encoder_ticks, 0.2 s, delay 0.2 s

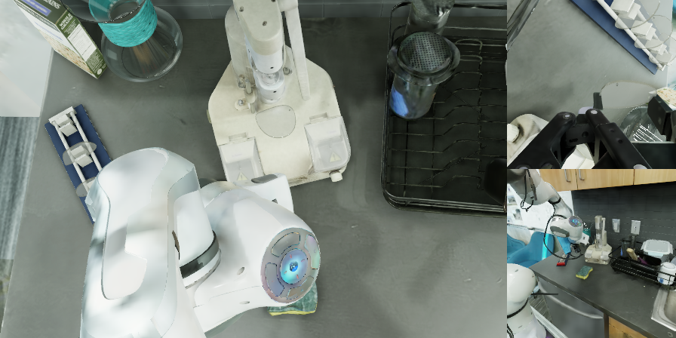R joints 18 5 -1 -138 89 158 -38, 546 190 110, 41 53 -74, 29 69 66, 50. Camera 323 -10 888, 31 11 -95, 3 -99 -10
2251,2100,2041,482,3060,3850,1615,50

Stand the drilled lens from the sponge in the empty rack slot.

2274,2159,2059,564,3045,3860,1909,10
